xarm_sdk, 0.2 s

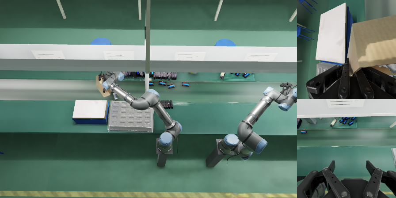R 307 -655 510, 46 1 -89, 0 -100 -1, 87. L 500 929 226, -41 33 -85, 90 5 -42, 7. Camera -759 472 2286, 50 0 -87, 1 -100 1
right.set_servo_cartesian([306.9, -654.6, 509.7, -179.1, -27.6, -0.5])
right.set_gripper_position(848)
left.set_servo_cartesian([499.9, 928.9, 226.0, -153.4, -18.6, 83.9])
left.set_gripper_position(69)

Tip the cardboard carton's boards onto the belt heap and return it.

right.set_servo_cartesian([306.8, -654.7, 509.9, -179.1, -27.7, -0.5])
left.set_servo_cartesian([505.8, 942.3, 221.8, -152.2, -21.8, 84.0])
left.set_gripper_position(68)
